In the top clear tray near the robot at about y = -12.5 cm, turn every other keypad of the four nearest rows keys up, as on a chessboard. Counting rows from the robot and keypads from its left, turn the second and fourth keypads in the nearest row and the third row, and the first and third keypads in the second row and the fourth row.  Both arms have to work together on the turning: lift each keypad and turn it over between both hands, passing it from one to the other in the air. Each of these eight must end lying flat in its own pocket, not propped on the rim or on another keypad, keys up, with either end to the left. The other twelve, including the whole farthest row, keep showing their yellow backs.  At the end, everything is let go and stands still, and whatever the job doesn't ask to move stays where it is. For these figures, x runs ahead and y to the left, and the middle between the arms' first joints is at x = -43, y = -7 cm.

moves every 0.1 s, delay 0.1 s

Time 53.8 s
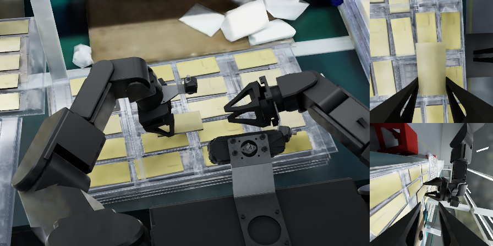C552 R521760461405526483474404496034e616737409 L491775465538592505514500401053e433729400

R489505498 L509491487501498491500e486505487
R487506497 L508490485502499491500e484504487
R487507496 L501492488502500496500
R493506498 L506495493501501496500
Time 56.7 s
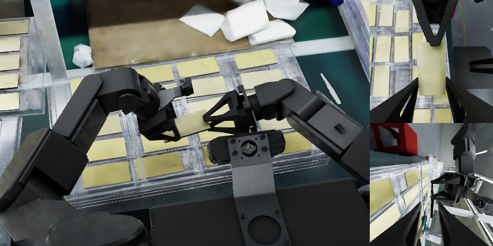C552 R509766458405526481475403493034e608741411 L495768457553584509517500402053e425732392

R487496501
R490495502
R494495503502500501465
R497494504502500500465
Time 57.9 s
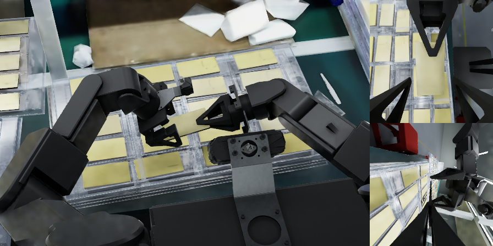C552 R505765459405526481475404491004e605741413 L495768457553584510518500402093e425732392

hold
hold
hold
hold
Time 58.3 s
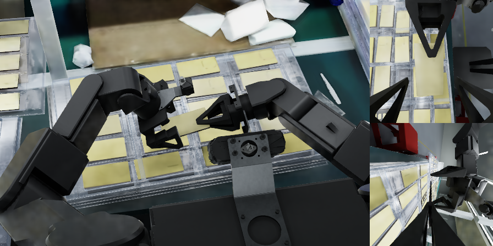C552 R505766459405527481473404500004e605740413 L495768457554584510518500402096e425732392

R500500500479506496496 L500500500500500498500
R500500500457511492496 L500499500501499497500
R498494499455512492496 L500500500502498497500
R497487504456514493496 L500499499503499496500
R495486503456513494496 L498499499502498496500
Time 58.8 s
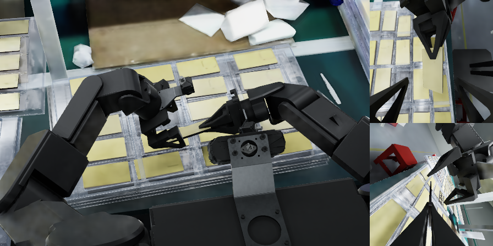C552 R506767457406528480466434567004e602741414 L497767457558580512518502402096e425733391

R495491504454513493496 L497499500502498497500
R498495508453515492496 L496499500503498497500
R500497510452517493496 L496499500503498497500
R499497509451518495496e482515492 L495501499
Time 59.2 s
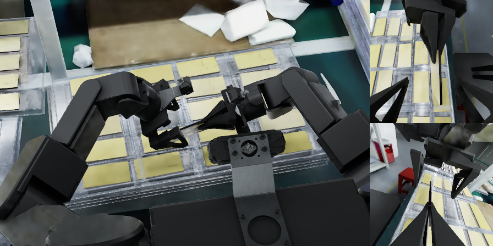C552 R503760459405526481477489597004e595744414 L498766457562577516520504402096e424735389

R499506502444519495496e517492502 L495504500
R511528496436513482496e537482506 L496504500
R517531493427513479496e537488499 L496504500
R513530486427510480496e528497491 L496504500
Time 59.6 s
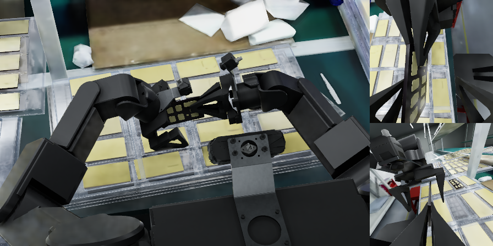C552 R505762465404524487505564576004e596746412 L497766457562577516520504402096e424736389

R503518475439506486496 L496504500
R497503481451508491496 L496503501
R496494489455510493496 L496503501
R498494492477505496496 L496503501
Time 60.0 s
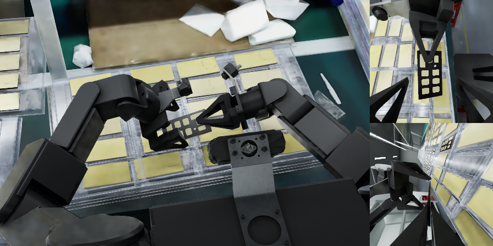C552 R504766459405525480524597511004e601746410 L497766457562577517520505402096e424736389

R501496496497501500496 L496502500
R504499500e501504496 L497502500
R504500501 L497502500
R502500500 L497501500
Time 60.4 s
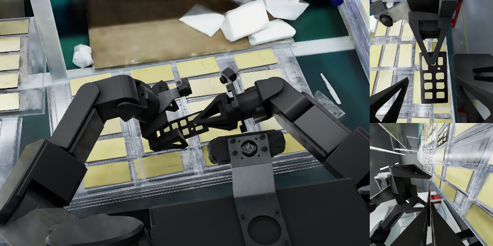C552 R504765459405525481524597510004e602746410 L497767457562577517521505402096e424736388

R501501498 L498500500
hold
hold
hold
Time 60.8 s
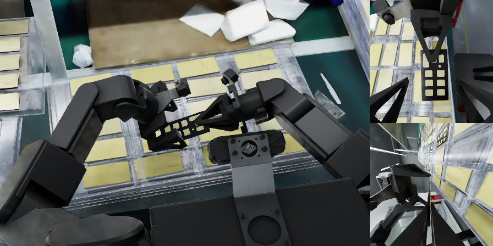C552 R504765459405525481523597509004e602746409 L497767457562577517521505402096e424736388

hold
hold
hold
L501500498500502500471
L501500495500504500471
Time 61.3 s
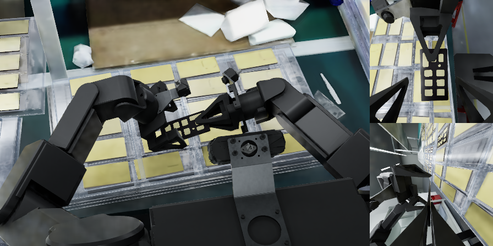C552 R505765459405525481523597509004e602746409 L497767457562577516520505402084e424736388

L501500497500502500463
L500500500500500500481
L501499500500501500492
L500499500500501500494
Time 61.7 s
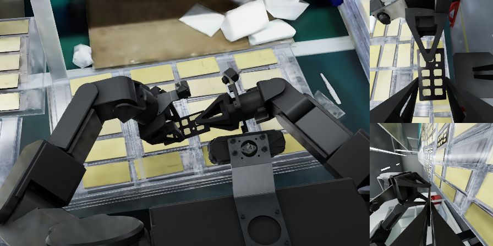C552 R505765459405525481523597509004e602746409 L497767456562577515518505402053e424736388

L500499501500500500494
L500499501500500500494
R500500500500499500532 L500499501500500500504
R500500500500500500532
R500501502500501500524
R500500501500500500506
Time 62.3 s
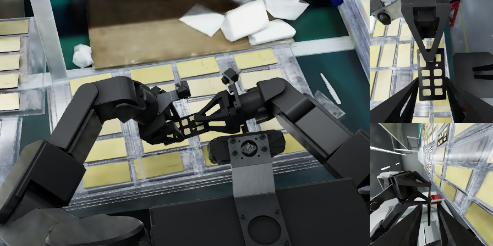C552 R505765459405525480523597509034e602746409 L497767456562577515518505402053e424736388

hold
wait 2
R507498502
R513496503
R521495504499502499500 L489502503500500501500
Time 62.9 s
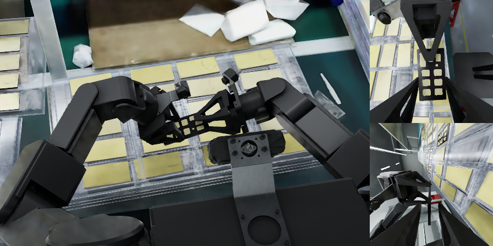C552 R506765458405525480524597509035e603746408 L497767456562577515518505402053e423735388

R527492505497504499500 L479504507499500502500
R522492501498503500500 L475506522498499506500
R515494499 L480507534498499509500
R510495498498501501500 L487508538498499510500
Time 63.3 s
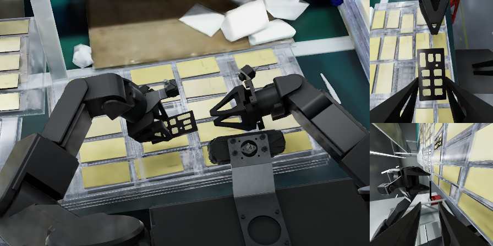C552 R514763460405526483525597506035e608745407 L486770462556582514519504402053e423731392

R507496499 L502505523498500505500
R505497499 L504508521497501505500
R502498499 L498512527497501507500
R502498499e498505496 L497512535495499508500
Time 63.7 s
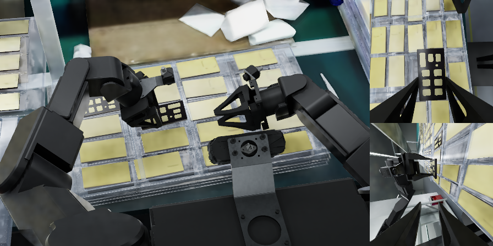C552 R515762460405525483525597504035e610745406 L483775472548587511518503402053e429723401

R502498499e498505496 L502502527497500505500
L502509519498499504500
R497499498 L500520512498500504500
R498500498 L503523508496500503500
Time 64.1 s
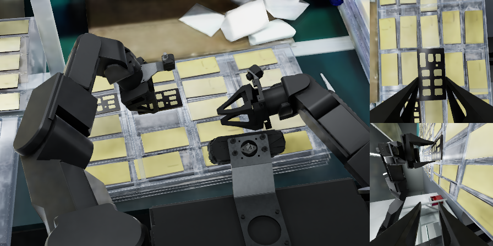C552 R517762460405525484525597504035e610745405 L481778482543590511519503402053e439714411

L505514505498501503500
L505505504500501503500
L505507500e507497504
L506511497
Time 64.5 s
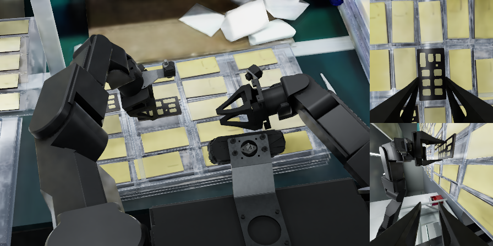C552 R516762460405525484525597504035e610745405 L481784482541591509518501402053e444710415

L507508496
L508507497
L509507498
L508509496
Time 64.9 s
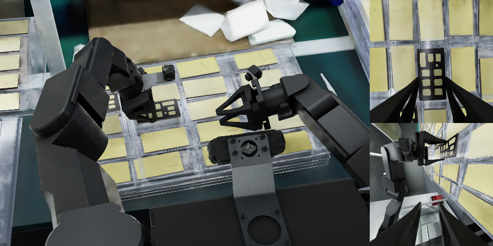C552 R516762460405525483525597504035e610746405 L481785483541591509519502402053e445710415

L508509495
L509508495
L509506497
L509504498
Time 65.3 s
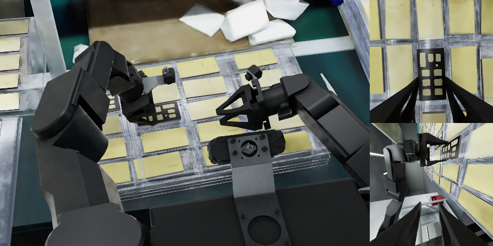C552 R516762460405525483525597504035e610746405 L481787482541591509519501402053e445711415

L508502498
L509502498
L510502499
L509502499
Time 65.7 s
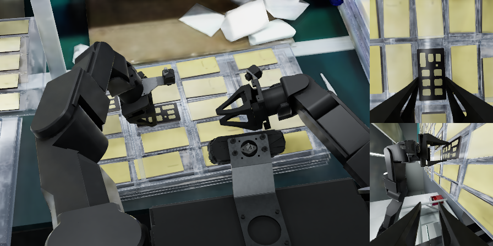C552 R516762460405525484525597504035e610746405 L481787482541591509518501402053e445711415

L508502498
L504501499
L502501499
hold
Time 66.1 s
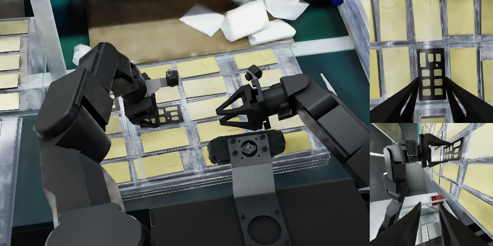C552 R516762460405525484525597504035e610746405 L482788481540591508517501402053e446711415

hold
hold
L500500500500500500514
L500500500500500500508
hold
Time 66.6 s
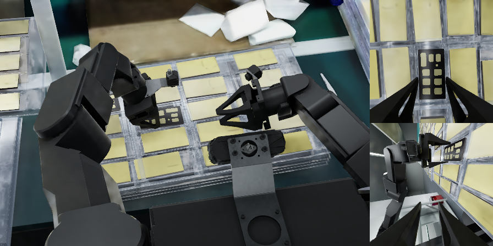C552 R516762460405525484525597504035e610746405 L482788481540591508517501402062e446711415

hold
hold
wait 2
L509495501501500494500
L517491503502500488500
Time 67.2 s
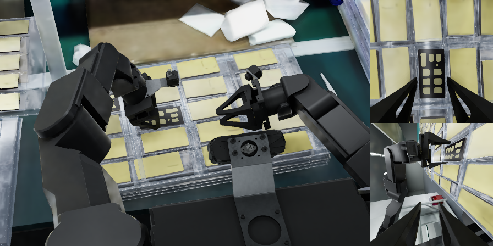C552 R516762460405525484525597504035e610746405 L483787481542590508517501402061e446711415

L511487503501500492500
L502485504
L502477499
L500474492
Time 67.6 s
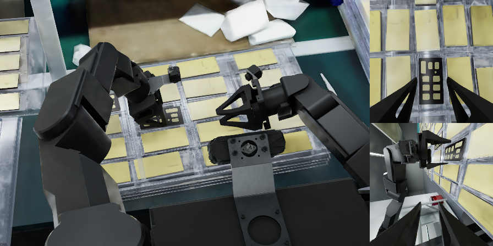C552 R516762460405525484525597504035e610746405 L488783481547588508518499402061e443714413

L499479480503499496500
L494493467501497497500
L496500460501499498500
L502495463503500498500
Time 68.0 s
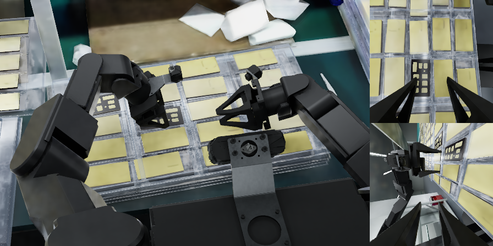C552 R516762460405525484525597504035e610746405 L488780468550586508522497402061e431727400

L503490466504500498500
L500489466503499498500
L497493477
L497502479
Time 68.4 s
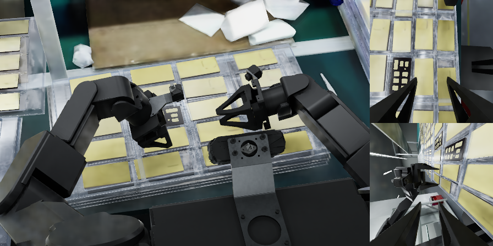C552 R516762460405525484525597504035e610746405 L490778457551585511523499403061e424735389

L498503483502499499500
L496504482
L493505486
L494505494
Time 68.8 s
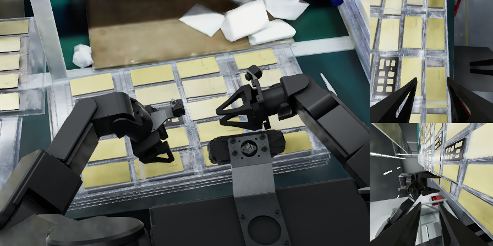C552 R516762460405525484525597504035e610746405 L490781450553584511523498403061e422738384

L494505499
L494507498
L494507497
L494506498
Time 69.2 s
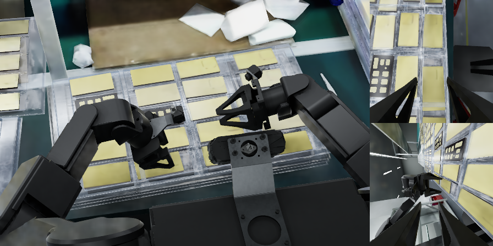C552 R516762460405525484525597504035e610746405 L491783449553584512523499403061e422740383

L494506499
L494506498
L494506498
L494505500
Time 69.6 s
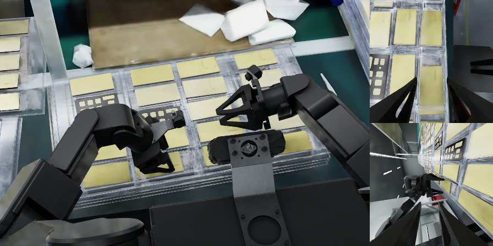C552 R516762460405525484525597504035e610746405 L491785449553584512523499403061e422740382

L494502501
L494501501
L495501500
L495500501
L495500501
L494500501
L495500501
L495501501
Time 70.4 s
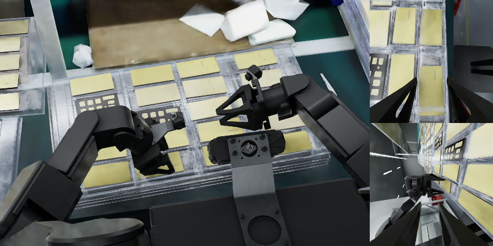C552 R516762460405525484525597504035e610746405 L490785449553584513524500403061e422741381

L496501500
hold
hold
hold
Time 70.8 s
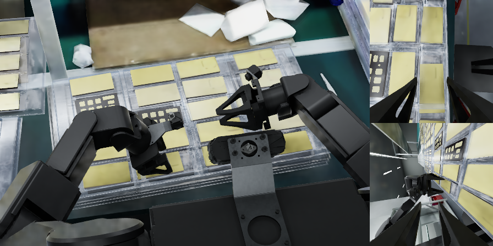C552 R516762460405525484525597504035e610746405 L489785449552584513524500403061e421740381

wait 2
L497502500499499502500
L495503500499498504500
L496502500499499503500
L497502498499501503500
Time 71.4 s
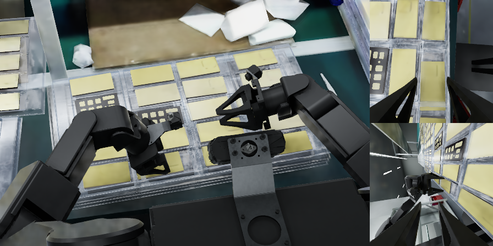C552 R516762460405525484525597504035e610746405 L487786449549586513526500403061e421740381

L496503498499501504500
L494502499499500504500
L494503498498500505500
L497502499499501504500
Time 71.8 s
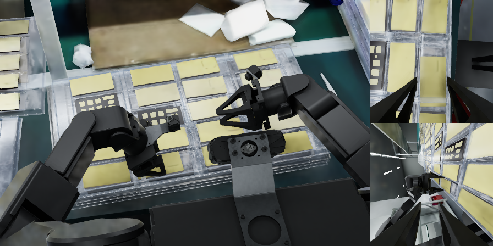C552 R516762460405525484525597504035e610746405 L484788448543589512527500404061e421740381

L499501498499501503500
L496502498499501504500
L500500500500500500500
L500500500500500500500
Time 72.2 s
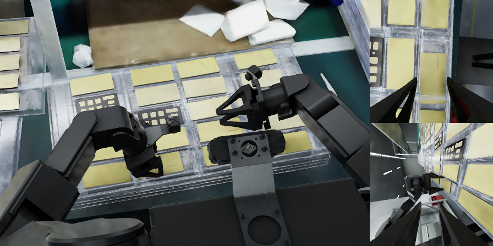C552 R516762460405525484525597504035e610746405 L484788448541590512527500404061e421740381

hold
hold
hold
L504498501500501498500
L506497501501501497500
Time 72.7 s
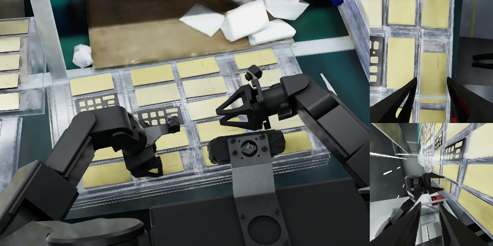C552 R516762460405525484525597504035e610746405 L484788448542590512527500404061e421740381

L507496502501500496500
L507497502501500496500
L505498500501501498500
L504498498500502499500
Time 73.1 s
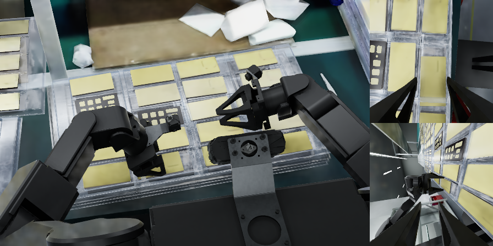C552 R516762460405525484525597504035e610746405 L486787448545588513526500404061e421740381

L501500498500502501500
L497502499499501504500
L496501499499501504500
L500500500500500500500
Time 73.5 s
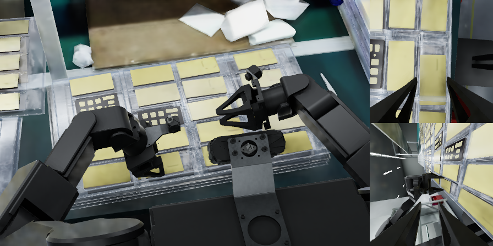C552 R516762460405525484525597504035e610746405 L485788448543590512526500403060e421740381

L500500500500500500500
hold
hold
L503499500500500498500
L505497501501500496500
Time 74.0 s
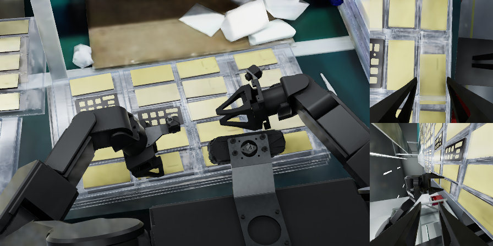C552 R516762460405525484525597504035e610746405 L485788448543589512526500403060e420739381

L505497502501500497500
L503497501501501499500
L503498499
L500500499500501501500
